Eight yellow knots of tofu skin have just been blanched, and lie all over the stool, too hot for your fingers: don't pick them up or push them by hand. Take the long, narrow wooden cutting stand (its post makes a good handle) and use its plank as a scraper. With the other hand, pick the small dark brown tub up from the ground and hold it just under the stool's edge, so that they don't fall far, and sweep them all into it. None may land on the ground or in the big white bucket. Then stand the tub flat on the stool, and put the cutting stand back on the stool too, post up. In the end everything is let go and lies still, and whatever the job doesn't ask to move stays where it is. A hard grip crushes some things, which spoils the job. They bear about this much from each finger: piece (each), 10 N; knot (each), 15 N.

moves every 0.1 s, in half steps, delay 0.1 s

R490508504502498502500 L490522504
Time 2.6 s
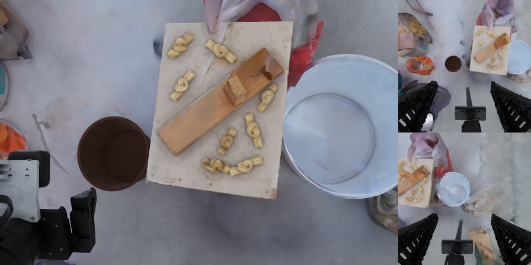C579 R568641247500588548600501496094 L433641247500588548600501497094

R479514509504496501500 L481542507
R462526516509492503500 L463578512500504498500
R449526522515490504500 L452592518508506499500
R438526530521488505493 L447604526514510498492
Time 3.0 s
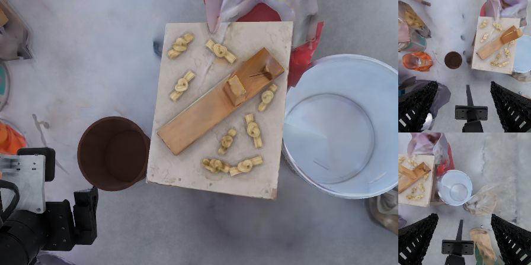C579 R565646248498589545600503500094 L428653246500591541600500499094

R431526537527488506493 L447606537518514499492
R424530544530488508492 L444606545520516501493
R423532549530488510500 L441606552523518503500
R423528554532488509494 L438614554520518501495
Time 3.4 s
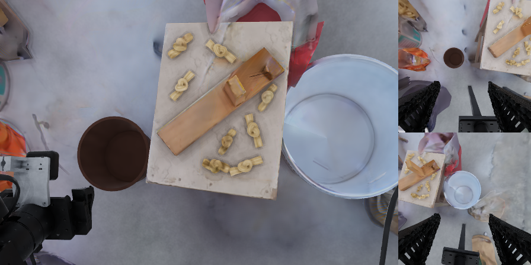C579 R553655250491586549599505510086 L419675247503592540600498499085

R424526556534488511500 L436622555518516501500
R422524557536488511494 L436622555516516501494
R422520557536488513500 L435620553518516501500
R420516559536488513494 L433620553519516503495
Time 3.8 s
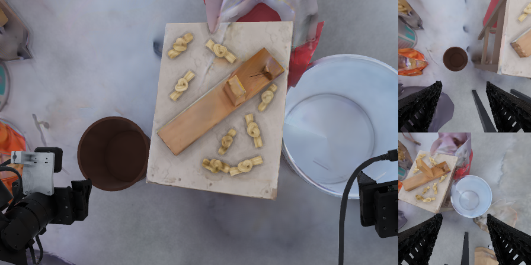C579 R539667256481581555597508521078 L408700251506591540600495495077

R420516559536488513500 L433624549518516501500
R418520561536488513494 L435624549516516501495
R418528561532488513500 L433624549516514501500
R417532562532488513494 L432624547517514503494
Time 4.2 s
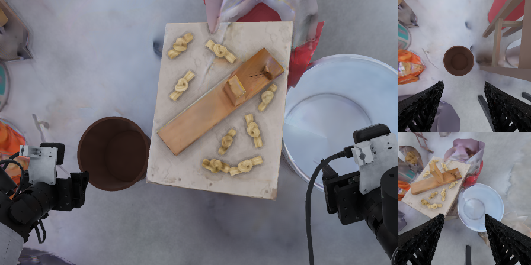C579 R527675261472574561595509531071 L399724254510591540599493491071

R417528562532488513500 L429620550517514503500
R415524562533486515494 L422616557519514505494
R413520562535486515500 L420616555519512505500
R412520560535486517494 L425622550517512503495
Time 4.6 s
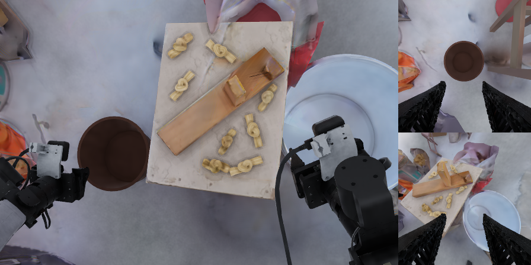C579 R515685268465568564591510540064 L388747258511591541599493488064

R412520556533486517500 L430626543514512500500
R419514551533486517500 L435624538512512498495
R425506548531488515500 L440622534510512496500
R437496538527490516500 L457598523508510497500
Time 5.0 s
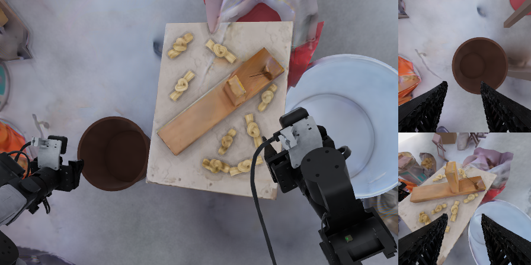C579 R503694273457561567588509548061 L376768264511590543599495485058

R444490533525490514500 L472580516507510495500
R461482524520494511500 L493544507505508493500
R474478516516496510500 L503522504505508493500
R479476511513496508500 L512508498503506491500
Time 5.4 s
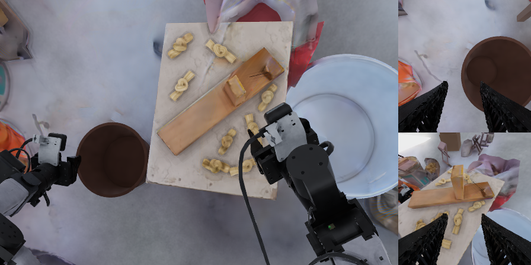C579 R499695276454555570586509550061 L371778266511589544598497482058

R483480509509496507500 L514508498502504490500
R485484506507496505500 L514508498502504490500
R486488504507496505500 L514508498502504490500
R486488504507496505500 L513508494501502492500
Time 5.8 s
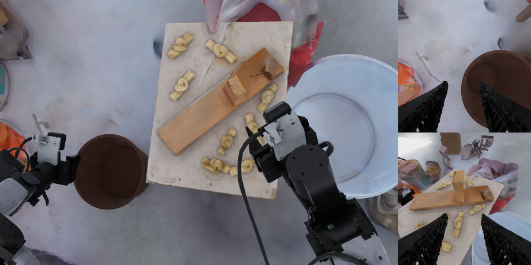C579 R498694277453553571586508551061 L370777267511588546598497481058

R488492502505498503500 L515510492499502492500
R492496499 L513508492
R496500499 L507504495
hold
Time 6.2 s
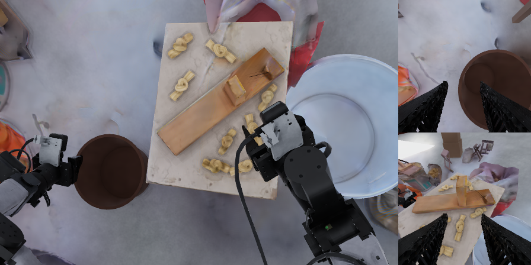C579 R497692278452550572585508552061 L372778266515588545598494480058

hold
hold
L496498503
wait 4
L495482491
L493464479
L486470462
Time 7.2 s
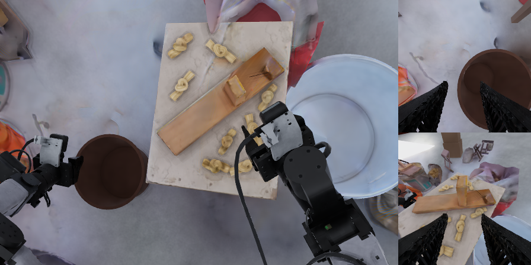C579 R496692278451550572585508552061 L372779265515588545598493480058

L480472448
L468480452505500505500
L467486455505502505500
L474482476507504505500
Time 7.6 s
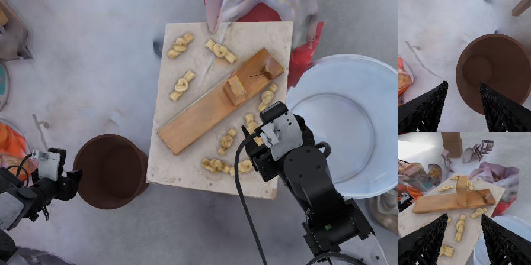C579 R496692278451550572585509552061 L370780254516589543598491483058

L485480494507506505500
L499480506505506503500
L502480510505504503500
L502482510
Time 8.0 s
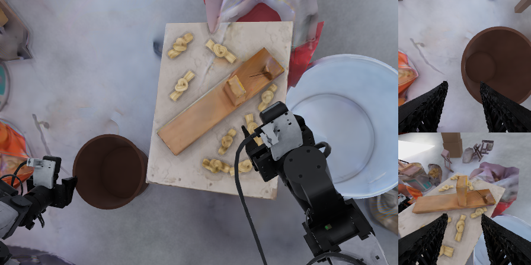C579 R496692278451550572585509552061 L368780252515588544598492482058

L502482510
L498480510
L492480513503502504500
L488480514505502505500
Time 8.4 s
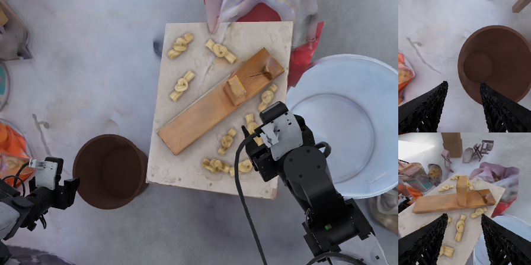C579 R496692278451550572585509552061 L369780252516588544598491482058

L490484514503502506500
L495492509
hold
L504504499
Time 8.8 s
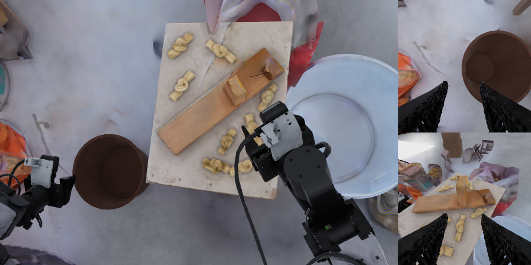C579 R496692278451550572585509552061 L368778253515588545598493481058

L504504497
L504504497
L502504498
L504504497
L501504496
L502504498
L502504498
L502504498
R492502511 L503520506500500498492
R484504525 L506538515500500498492
R469504547 L509562529500498498490
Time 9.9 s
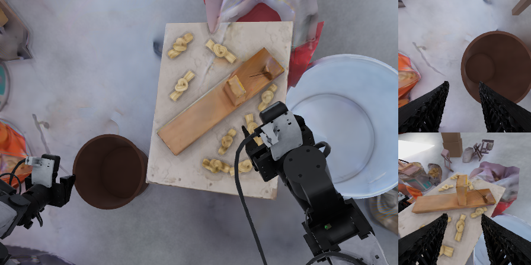C579 R496694278452551571585509552061 L368777254515588546598494480051

R461500559 L515584532498498498493
R467494546 L523582519495496495500
R471492537502498502492 L524576508495494495500
R474494530500498500492 L509566509495492497500
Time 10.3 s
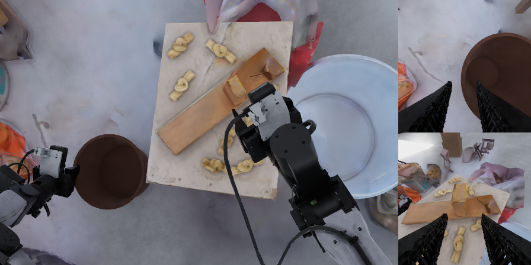C579 R492695286452551571585509552058 L371786260516588546597494477044

R471494533 L500562512498492498500
R472496527 L504562510496494499500
R480498513 L508550499495494497500
R481500509 L511548494495494497495
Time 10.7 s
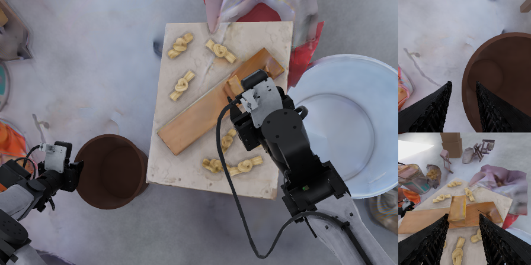C579 R489694291451551571585509552054 L370791263515587547597495478044

R483498511 L509546495495494497495
R480496513 L508548497495494497500
R480494515 L510548496495494497500
R480496513 L512548496493494497500
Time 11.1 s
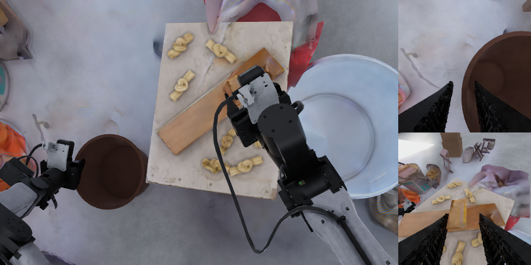C579 R488695293451551571585509552054 L370793265515587547597495478040

R482496513 L514548496493494497500
R483498509 L511546492493496497500
R487496506 L510540488495496497500
R488496504 L508536485495494497500
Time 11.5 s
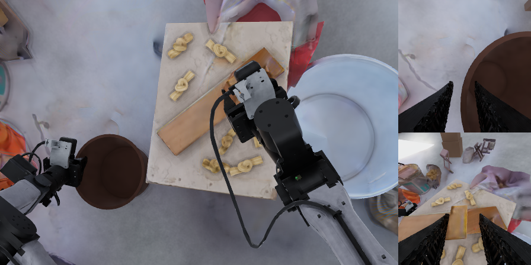C579 R487695294451551571585509552054 L370795266515587547597495478040

R488496502 L508534485495494497500
R488496502 L508534485495494497500
R488496502 L508534485495494497500
R492496501 L510528484493496497500
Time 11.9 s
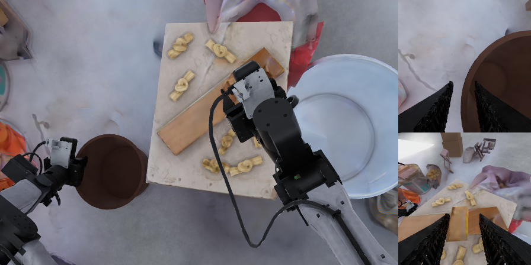C579 R486694294451551570585509553054 L371797266515587546598494479040

R496498503 L504516489
L495504497
L492498501
hold
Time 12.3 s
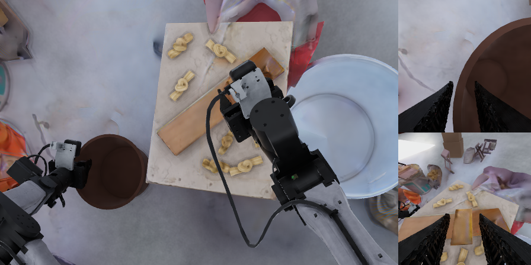C579 R485694294450551570584509553054 L371799264515588545598493480040

hold
hold
hold
R502498500502502500460 L502500498500500500460
R502498500502502500460 L502500498500500500460
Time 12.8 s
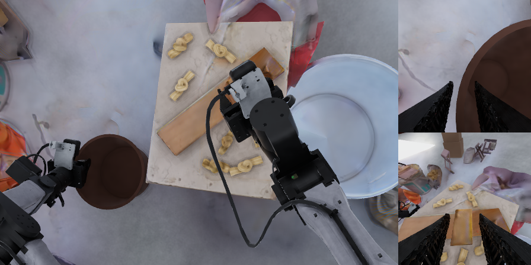C579 R485694294450551570584509553036 L371799264515588545598493480016

R502498500502502500465 L500500498500500500484
R502500500502500500479 L502500498500500500493
R502498500502500500479 L502500500500500500494
R502500500502500500479 L502500500500500500494
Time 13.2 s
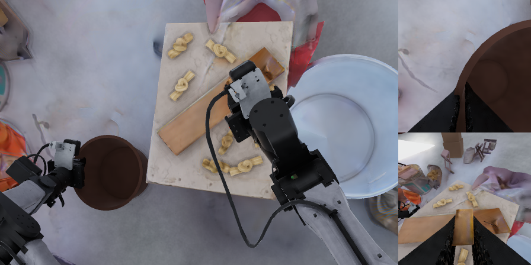C579 R485694294451551570585509553022 L371799264515588545598493480006

R502474500 L502484498
R502450500 L502470498
R505428493502498500490 L502444500
R510408484502496500490 L499418504
R518408461504480501490 L495386519
R522406446509466507490 L484358543511500504495
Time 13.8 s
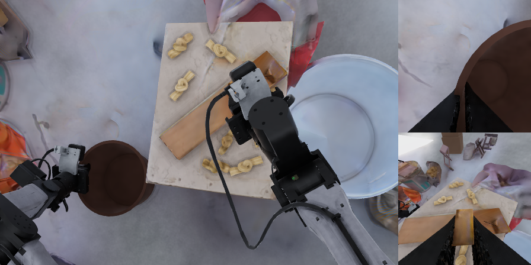C579 R486692291452556567584509553022 L376797258517590540598490481006

R527418427511452508490 L488346565514500512495
R536440409507444509490 L504352574515500518495
R533456398507438507490 L526368577513502518495
R525458389507432509490 L538382577513500518495
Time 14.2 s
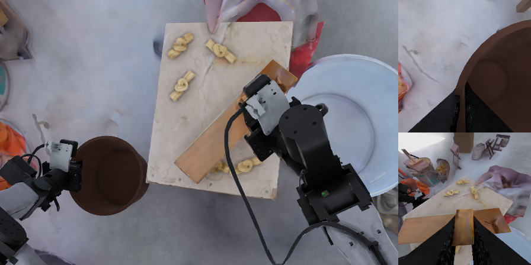C579 R492687283442556559575509565022 L377782263512590541598496480006

R520456383508430511490 L536386575513498520495
R520452382508428511490 L528382577516496522495
R521456377508428513490 L521374582518496524495
R525460373506426513490 L518370586520494525495
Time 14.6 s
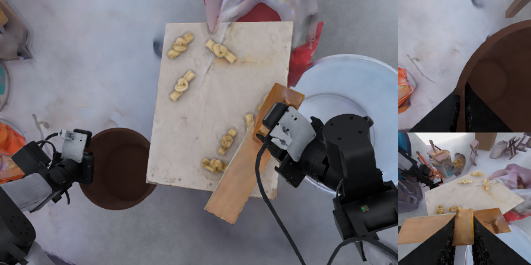C579 R500685268427556539553509585022 L389770268507592539597503477006

R529468360504434512490 L520368586520494525495
R531472351502442512490 L525372583518494526495
R528476356500456514490 L529374581518496524495
R524482367499468516490 L530374578518494524495
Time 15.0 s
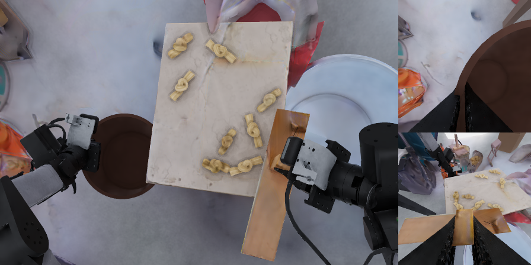C579 R507685253421557522532507595022 L395758276497591541596513477006

R515496399499478516490 L532374574518494524495
R504506424497484517490 L533374568516494522495
R496512450497486517490 L534380562515494520495
R492512465499490516490 L531384558513494520495
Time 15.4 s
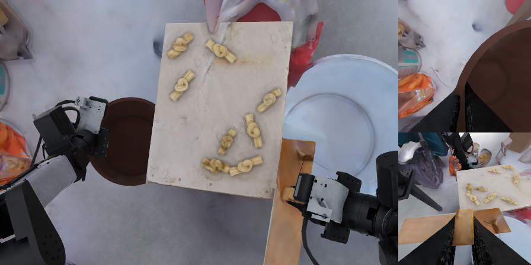C579 R510689242420558517527509596022 L402746284489589544594523476006

R490512477503490518490 L522396551515494518495
R489516483503492518490 L516402548515494516495
R489508483501492518490 L503414544516494512495
R489494483501492518490 L494422539516494510495
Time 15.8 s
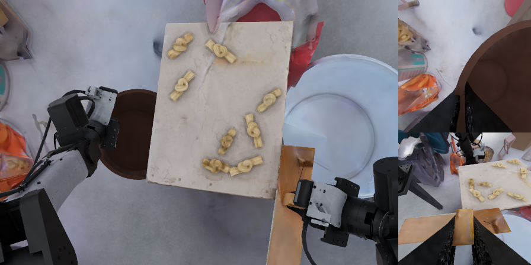C579 R510694241419556517526507596022 L407741286483589542593529477006

R491490481499492516490 L494428539517496505495
R493490481496492515490 L494428541519498505495
R493490479496492515490 L497428545519500505495
R493490479496494515490 L497428545519500505495
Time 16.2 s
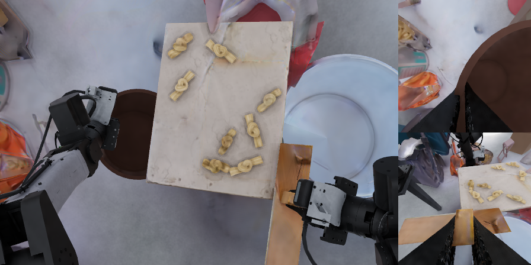C579 R510694242418555517525506597022 L406741286482589541593529478006

R493490479494494513490 L497432543519500505495
R493490483496494511490 L496444539517500505495
R494488487497496509490 L494466527513498504495
R496492490497498507490 L494488513506498501495
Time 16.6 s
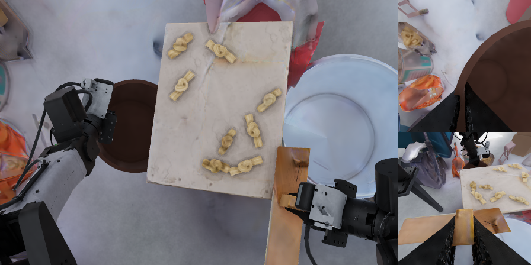C579 R509693240416552515523508597022 L407732291481586548592532480006

R497494492 L496502503
R499494496 L496502503
R500496498 L496502503
R500496500 L496502503
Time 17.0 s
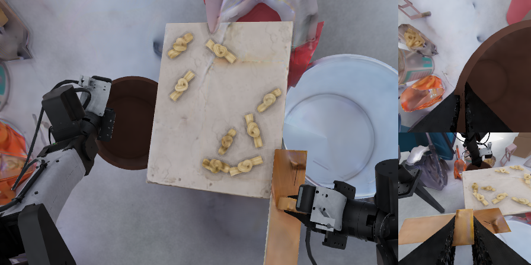C579 R509693239415550514522510597022 L407732291481586548593532480006

L496502503
L496502503
L498504500
L498504498
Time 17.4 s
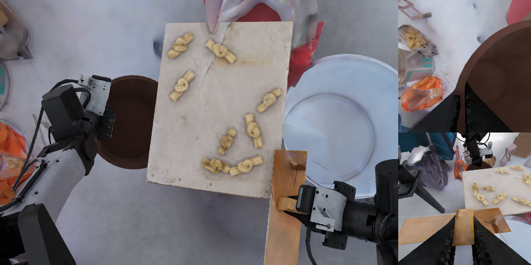C579 R509693239415550514522509597022 L406731292480585549592533480006

L498504498
L499506496
L499506496
L499506496
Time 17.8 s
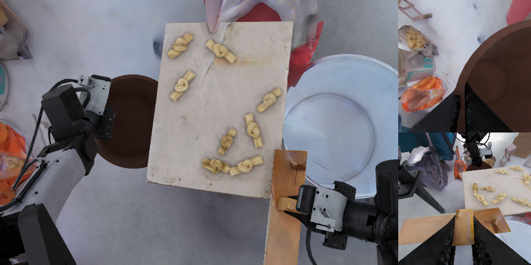C579 R509693239415550514522510597022 L406731292480585549592533480006

R479506511500506498490 L508506485498500502495
R457512521500510498490 L516506471
R430512533502518498490 L514506472
R416508546506524499490 L515502477
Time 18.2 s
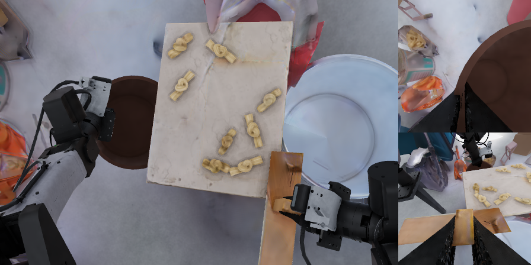C579 R503693238415551514523513597022 L407734289480585548593533481006

R414506560506532499490 L511488494
R413506568506536499490 L510484500
R414506574506536497490 L510484500
R415504576506536497490 L510484498
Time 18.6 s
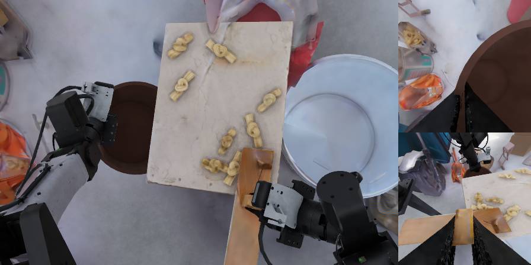C579 R489694241416550520529511595022 L407734288480586548592533481006

R413504580504530497490 L510486498
R416504582504526497490 L506492497
R415504580504522497490
R414506574506520497490 L499504496
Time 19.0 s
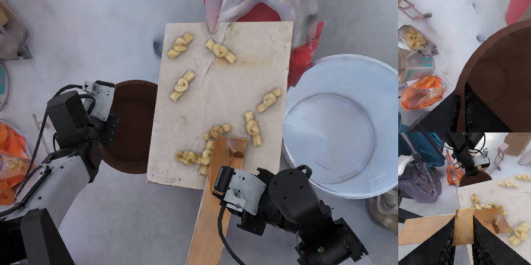C579 R475694249418551525535512593022 L408732289480585549592533480006

R412506568506516497490 L499504496
R409508565506516499490
R407508565506514499490
R407508563506514497490
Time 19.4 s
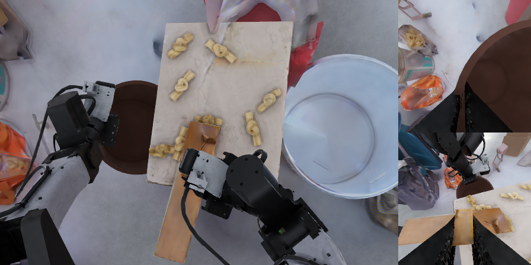C579 R462694254418551526537512592022 L408732289480585549592533480006

R406508561506514497490
R406510559506514497490
R414510556506512497490
R420510555506512497490
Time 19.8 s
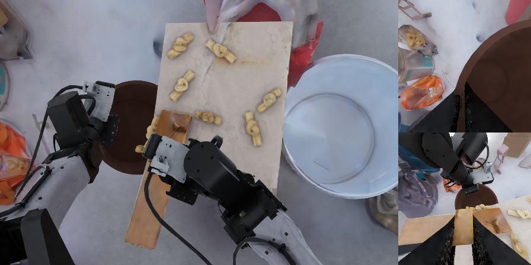C579 R446694261418551526537513592022 L408732289480585549592533480006

R446512545506512497490
R469512535508512497490
R510512515508512497490
R537512504508512497490
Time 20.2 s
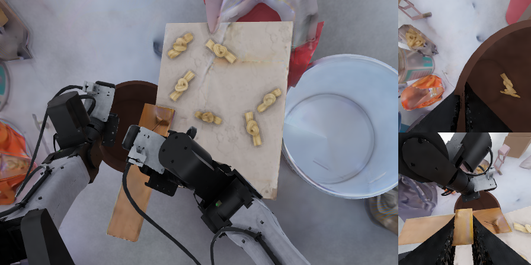C579 R441694263418551526537513592022 L408732289480585549592533480006

R578512484508512497490
R614510468506512497490
R636508463504512497490 L503502522
R638506464504510497490 L505502544
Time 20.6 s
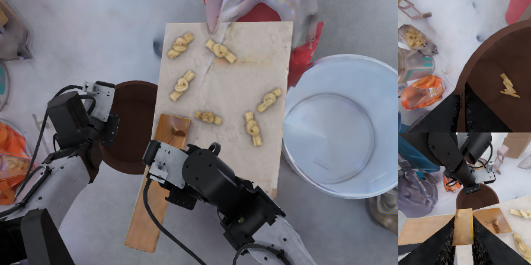C579 R455694255419551527538511592022 L408732289480585549592533480006

R636506465504504499490 L506502566
R634504461504498499490 L508508580
R631502459506490499490 L510524549
R631500455506486497490 L513532516491500495495
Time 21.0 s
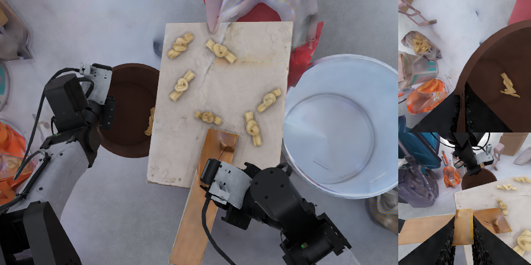C579 R475694249418551528539512591022 L407728299477582552591537482006

R630498449506480497490 L512534496489500496495
R627496444506476499490 L509534495489500496495
R620496441506472499490 L510530498491500497495
R611496436508468499490 L508528501493500497495
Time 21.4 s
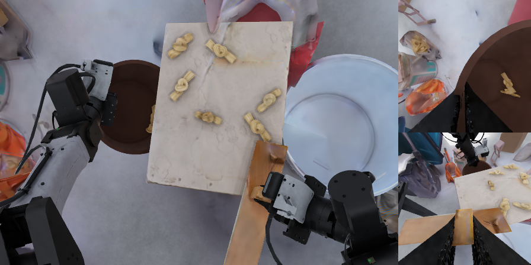C579 R502693243418552525536513592022 L408729299478583551592535482006

R585498448508468501490 L508524501
R561498462506470501490 L504514501
R528490514509474503490 L500504502
R512488561509480503490 L499498504
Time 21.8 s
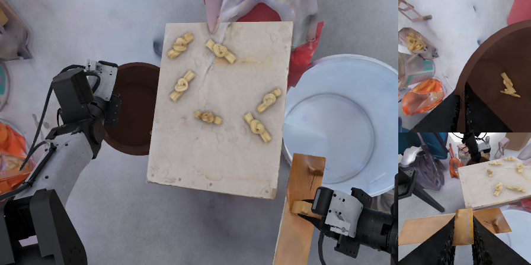C579 R516693238417552518528512595022 L409732299479585548592534480006

R506492600507486503490 L501498504
R508496618507490503490
R510496628505492503490
R512498628504494501490
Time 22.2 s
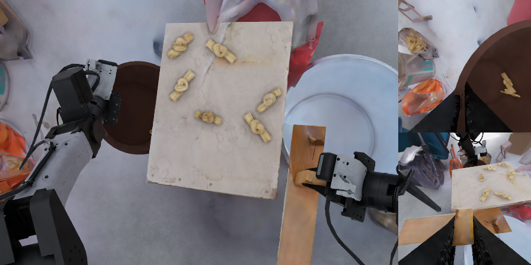C579 R517693253416552516524510596022 L409732299479585548592534481006

R509500608
R508504590
R504508550496496503490
R501510522494496503490
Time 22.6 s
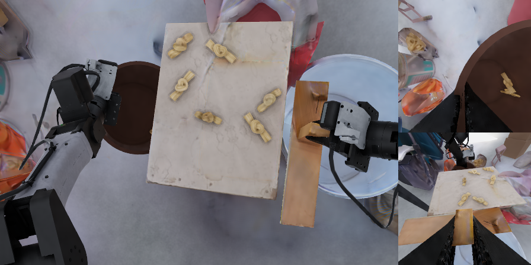C579 R518691272416552517524507597022 L409732299479585548592534481006

R500512500494496503490
R498510500494496503490
R499508504499496504490
R499508506
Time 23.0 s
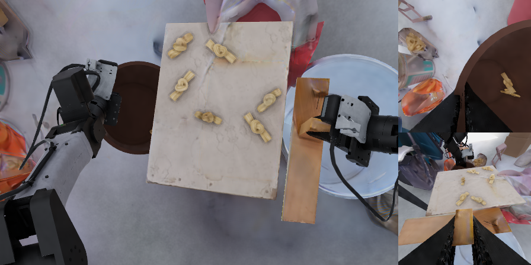C579 R519692272416552515523509597022 L409732299479585548592534481006

R499506506
R499504504
hold
hold
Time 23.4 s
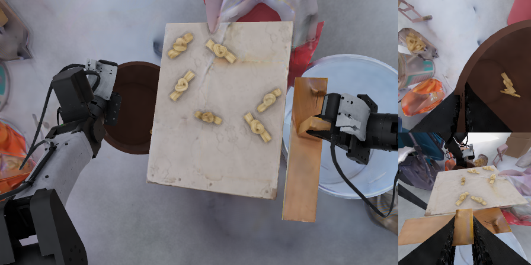C579 R519693273415551514522509597022 L409732299479585548592534481006

hold
hold
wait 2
R484502502 L500500516
R466502505 L503502534
